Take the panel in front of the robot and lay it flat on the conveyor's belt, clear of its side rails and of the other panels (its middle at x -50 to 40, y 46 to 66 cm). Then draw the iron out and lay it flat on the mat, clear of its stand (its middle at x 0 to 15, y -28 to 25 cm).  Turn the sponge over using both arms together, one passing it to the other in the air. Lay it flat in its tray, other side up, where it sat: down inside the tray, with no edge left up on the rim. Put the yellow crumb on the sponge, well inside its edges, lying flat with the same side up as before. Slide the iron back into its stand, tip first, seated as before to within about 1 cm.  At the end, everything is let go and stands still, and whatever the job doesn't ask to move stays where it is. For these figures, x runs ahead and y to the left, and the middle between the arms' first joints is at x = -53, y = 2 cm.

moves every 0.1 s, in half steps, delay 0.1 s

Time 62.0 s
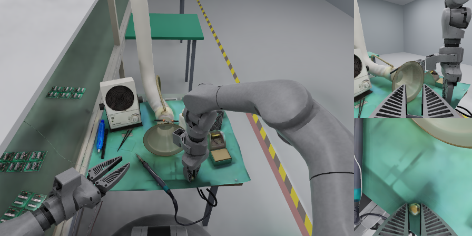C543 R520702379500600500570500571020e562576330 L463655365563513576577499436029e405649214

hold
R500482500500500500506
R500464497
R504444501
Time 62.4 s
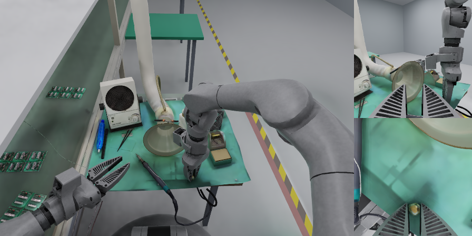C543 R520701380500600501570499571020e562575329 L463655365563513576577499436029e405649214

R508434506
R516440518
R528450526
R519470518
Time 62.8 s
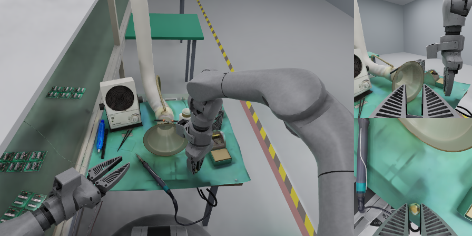C543 R523691382500600500570500572020e564570329 L463655365563513576577499436029e405649214

R508486506
R503494500
R503496500
R503496500
R503496500
R502496501
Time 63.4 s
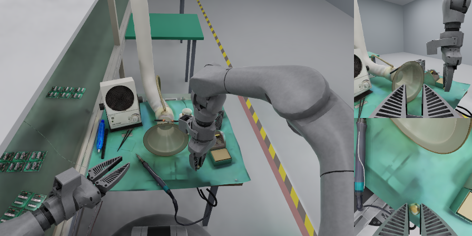C543 R525688383500600500570500571020e564569328 L463655365563513576577499436029e405649214

hold
hold
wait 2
R518500512502510501500
R535502526503520503500
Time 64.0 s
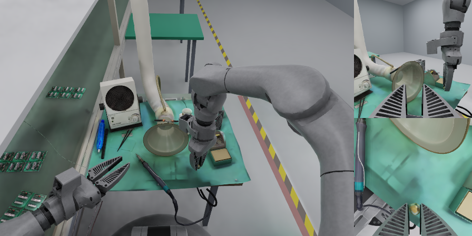C543 R525688384500600501571500571020e565569328 L463655365563513576577499436029e405649214

R552506538503528503500
R556510539503532503500
R541508526503522503500
R542508524503522503500
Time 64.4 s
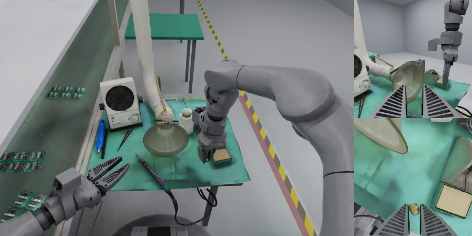C543 R535688392499600504582498557020e568571328 L463655365563513576577499436029e405649214

R547508534505528504500
R541508529503522503500
R536510525503520503500
R535510524502522504500e502510501
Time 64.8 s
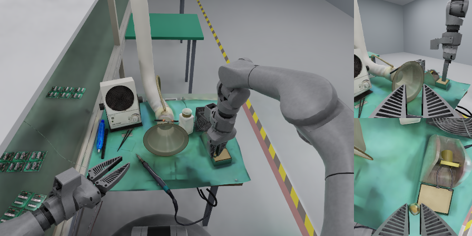C543 R543688398498600507590498544020e570574328 L463655365563513576577499436029e405649214

R538510523502522501500e499510502
R515502523503512503500
R511512515502508501500
R514520509502508501500
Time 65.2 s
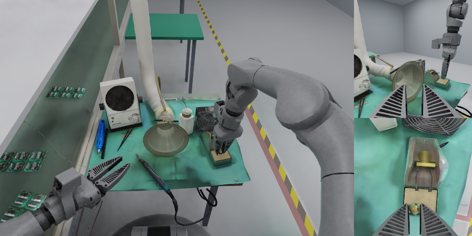C543 R549689403498600509595499532020e570576328 L463655365563513576577499436029e405649214

R510522503502508501500
R508518506500506503500
R505514504499504502500
R509514502500504500500
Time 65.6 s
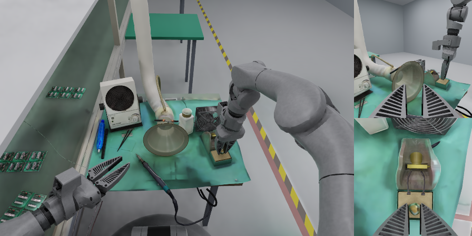C543 R552691405498599510596499528020e571578328 L463655365563513576577499436029e405649214

R503512497
R498512499
R496514499
R494516501
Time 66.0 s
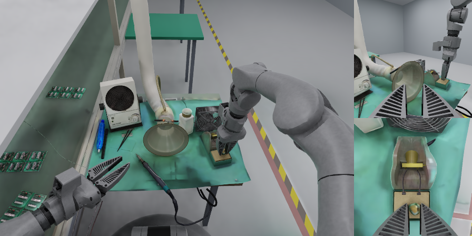C543 R553693405498599510596499527020e571580328 L463655365563513576577499436029e405649214

R494512501e492498504
R494508501e493496502
R488498505
R487500503
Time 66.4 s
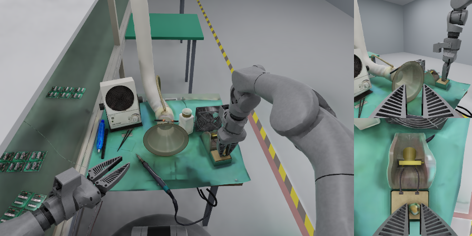C543 R554694404499599510596499526020e570580328 L463655365563513576577499436029e405649214

R487500503
R489500504
R493500502
R494500501
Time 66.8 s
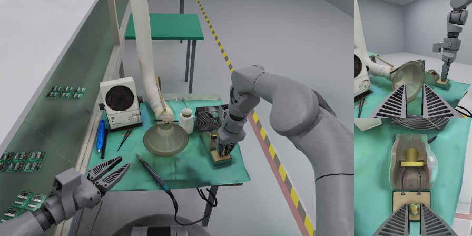C543 R553694405498599510596499527020e570580328 L463655365563513576577499436029e405649214

hold
hold
hold
R502500501500500500521
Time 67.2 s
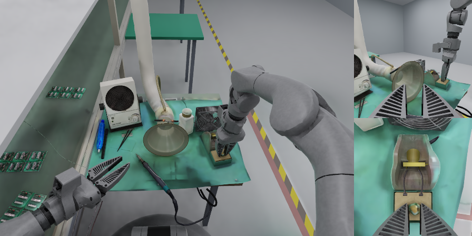C543 R552694405498599510596499527020e570580328 L463655365563513576577499436029e405649214

R502500501500500500521
R500498500500500500513
R501496498
R497468497
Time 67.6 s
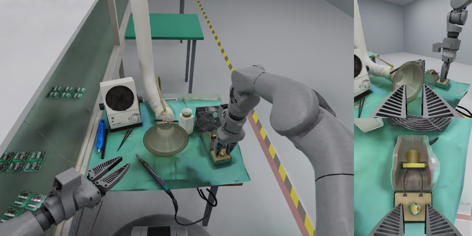C543 R552694405497599510596500527040e571579328 L463655365563513576577499436029e405649214

R494442495502498501500
R468454482509492505500
R447478470514486509500
R435486462517484511500
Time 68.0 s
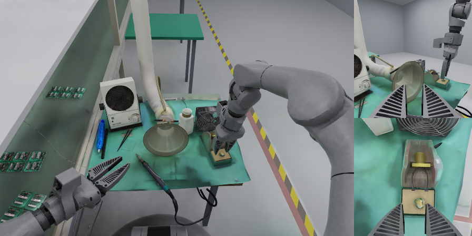C543 R548688402496599514595500531040e576571325 L463655365563513576577499436029e405649214

R460488480512492507500
R457492477511492509505
R446498471515488510505
R438498465517484511500
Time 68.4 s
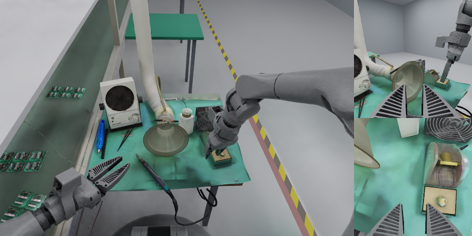C543 R538687396488597522592502539043e586564319 L463655365563513576577499436029e405649214

R462498477511490506500
R464500475511490506500e533512478
R453502469515486507500e540520473
R439506458515484510500
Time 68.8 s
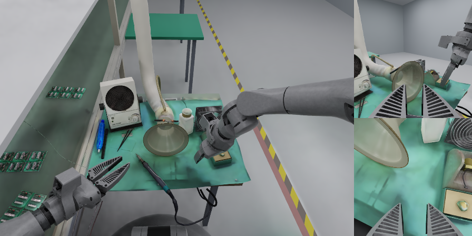C543 R528686391481593530588503548044e593563314 L463655365563513576577499436029e405649214

R460506470509490508500
R459504471509490508506
R450506466515486507506
R440510456515484510500
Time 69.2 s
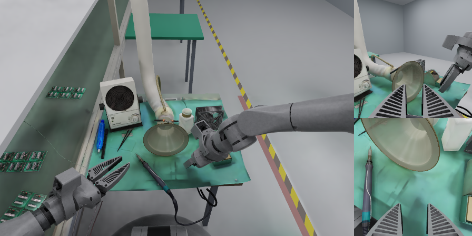C543 R517686385472589537583503556048e598566310 L463655365563513576577499436029e405649214

R463510467509490508500
R463512469508490506500e516532490
R451514468512488507500e515538491
R448516462511488509500
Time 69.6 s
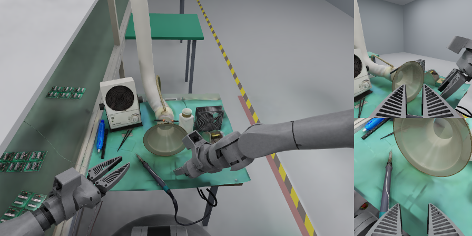C543 R507686380464583542577501563049e602571308 L463655365563513576577499436029e405649214

R457514467509490508500
R468518479507492504500
R476522485503494503500
R479522488503494503500
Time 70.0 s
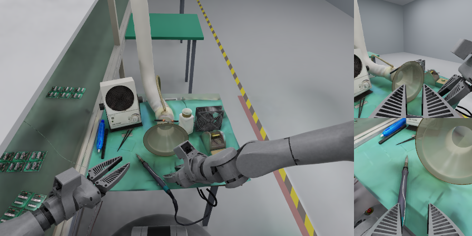C543 R498688375457578545573500568049e602575308 L463655365563513576577499436029e405649214

R482518493
R487516494502498501500
R490512497503498500500e499518502
R491508498503496500500
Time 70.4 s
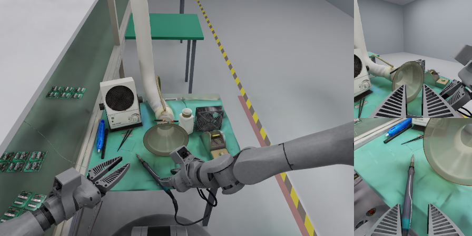C543 R495690374455577546571500570049e601578309 L463655365563513576577499436029e405649214

R495514493
R494514495502498501500
R491510498
R497508497
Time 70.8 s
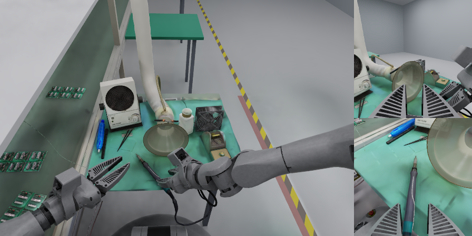C543 R493691374454576546570499571049e601580310 L463655365563513576577499436029e405649214

R498504499
hold
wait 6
R490514510500504500500
R479528516502510501500
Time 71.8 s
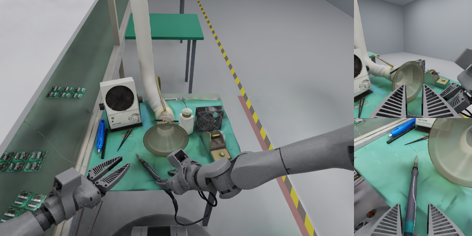C543 R492692374454575547571499571049e600582311 L463655365563513576577499436029e405649214

R471542513500514500500
R470546509497514500500
R482536500497506500500
R495528493
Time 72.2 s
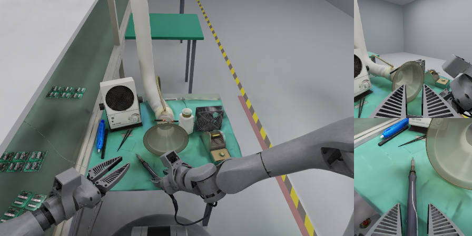C543 R487698378458574552576498565049e594587316 L463655365563513576577499436029e405649214

R501516496498500499460
R501508496498500499460
R503504497500500500471
R503504497500500500482e504508495
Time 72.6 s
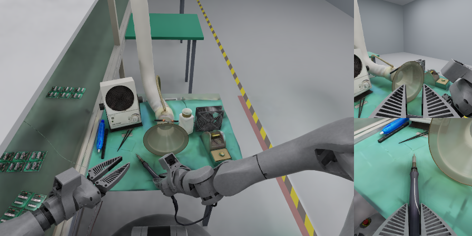C543 R486700378458575551576498565019e593589316 L463655365563513576577499436029e405649214

R503504497497500500482
R504504495497500500482
R506486492
R509470486
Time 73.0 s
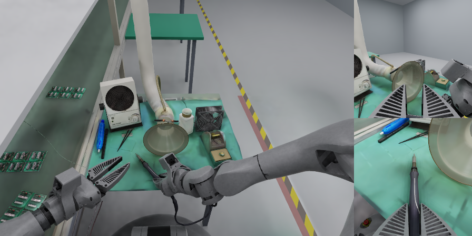C543 R486700378457575551576499565019e594589316 L463655365563513576577499436029e405649214

R521452478
R531444469
R533444470
R532448474e542486459
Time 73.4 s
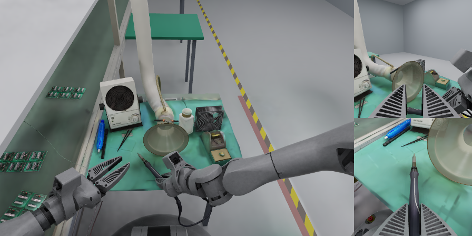C543 R490691372457575551576499565019e599584312 L463655365563513576577499436029e405649214

R519470487e526498472
R506486499
R499494504
R497494503
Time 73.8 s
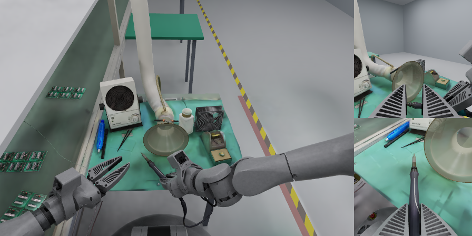C543 R493687369458575551577500564019e604582307 L463655365563513576577499436029e405649214

R497494503
R497494503
R499496502
hold
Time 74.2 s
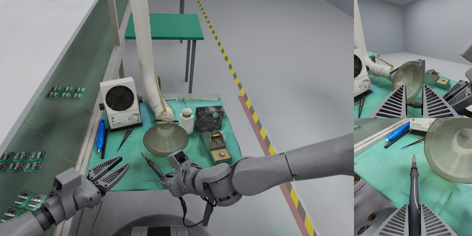C543 R493687370458575551576499565019e604582307 L463655365563513576577499436029e405649214

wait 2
R528486500497504495490
R556474502490510490490
R547478503494508492490
R547474503494508492490
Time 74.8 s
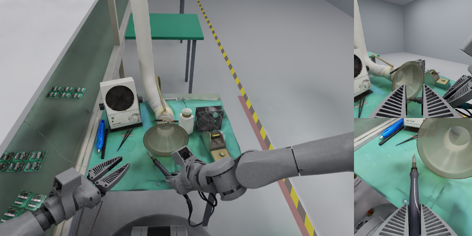C543 R499683370463578550578498562019e605579305 L463655365563513576577499436029e405649214

R562476497488510490490
R570470500488510490490e519482474
R549478504492508494490e514494480
R549478504494510492490
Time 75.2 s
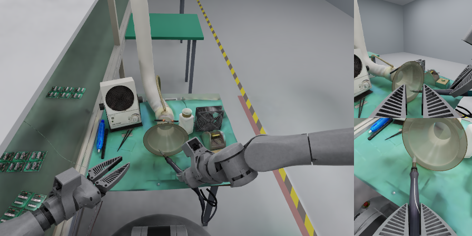C543 R510678370470584546581497558019e608574301 L463655365563513576577499436029e405649214

R561474498490512490490
R569464505489512488490
R546474507492508494490
R546474510492508494490e504492493
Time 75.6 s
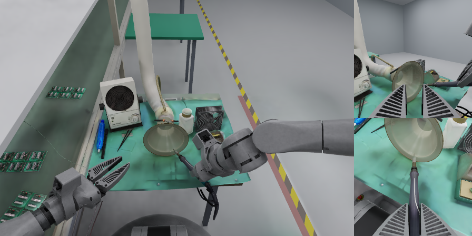C543 R521673369479588542585495553019e609571298 L463655365563513576577499436029e405649214

R559474504489510491490
R570472506489512488490
R547480505492508494490
R547482515491508492490
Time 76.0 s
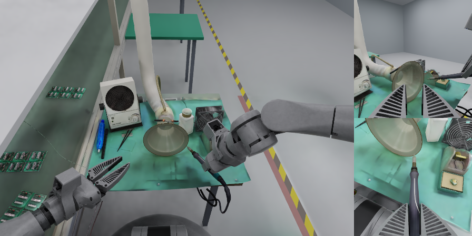C543 R532668371487592538588492548019e609568298 L463655365563513576577499436029e405649214

R557484519488510490490
R565480528489512488490
R543486517492508491490
R541492523492508491490
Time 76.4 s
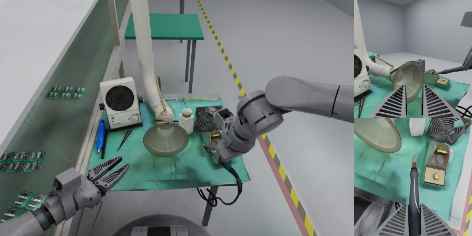C543 R543664375496595532590489542019e607563300 L463655365563513576577499436029e405649214

R547494528489510491490
R547496531491510492490
R536498522492508494490
R520502511493504496490
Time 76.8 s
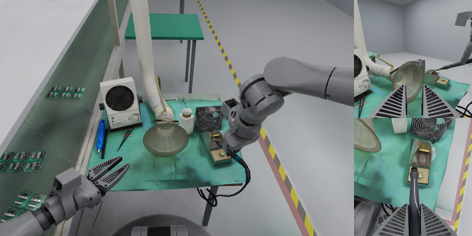C543 R553662381504596528592485537019e603560304 L463655365563513576577499436029e405649214

R508510509494502498490
R503516513494502498490
R503518513494502498490
R502516510
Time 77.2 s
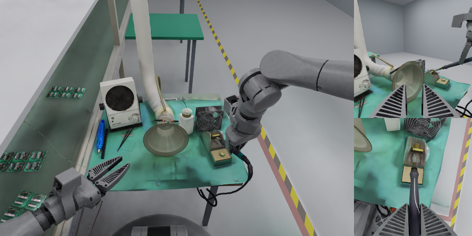C543 R555663385507597525592484536019e599559308 L463655365563513576577499436029e405649214

R502514507
R502512507497502500490
R502512507
R501512506496502499490
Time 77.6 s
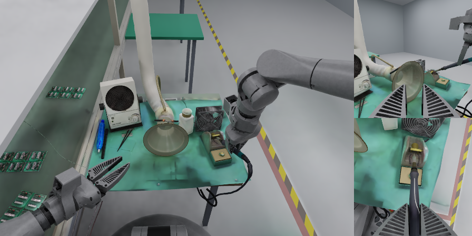C543 R556665387507597523592484536019e597560310 L463655365563513576577499436029e405649214

R501510506
R497508503
R496508499
R498506499
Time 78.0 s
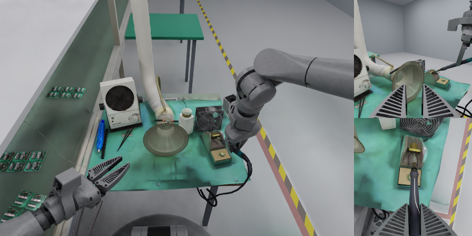C543 R557666388508597522592484535019e595561312 L463655365563513576577499436029e405649214

R498504499
hold
hold
R498504499
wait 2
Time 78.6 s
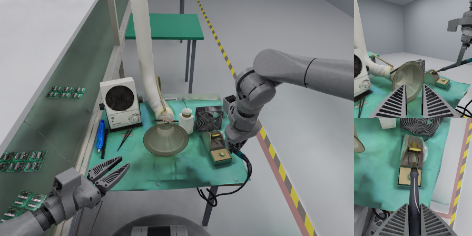C543 R556667388508597522592485535019e595561312 L463655365563513576577499436029e405649214

hold
hold
R495512519
R489522535
R492518525
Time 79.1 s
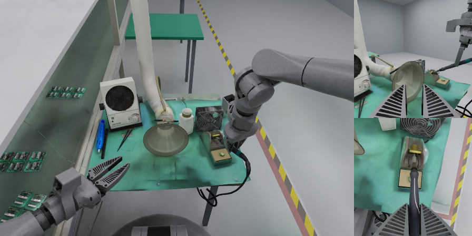C543 R556668391508597522592485535019e594562313 L463655365563513576577499436029e405649214

R493516521
R495516525
R495516525
R496512515
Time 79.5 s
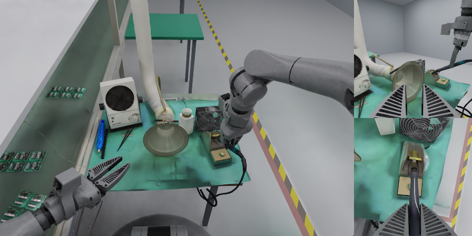C543 R554671396508597522592485535019e589564317 L463655365563513576577499436029e405649214

R497510510
R498510512502500501490
R498510512
R498506509
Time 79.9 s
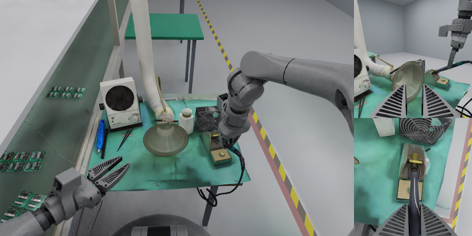C543 R554673398508597522592485536019e587566319 L463655365563513576577499436029e405649214

R497506510
R495506512
R497508513e492494504
R498506512e493492502
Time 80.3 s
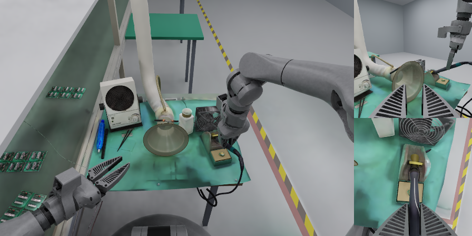C543 R553674399507597522592485535019e586567320 L463655365563513576577499436029e405649214

R501500508
R501498506
R502498504
R502498504
